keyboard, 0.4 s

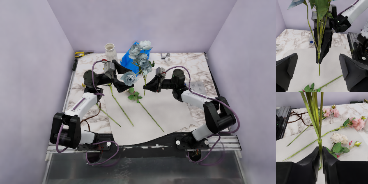R 52 756 460, -100 5 7, 7 2 100, 3. L -34 645 447, 98 -14 14, 14 -3 -99, 85. Camera 970, 1 87 49, 100 -1 0

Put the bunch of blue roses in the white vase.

R> x3 L> d34 r3 w9
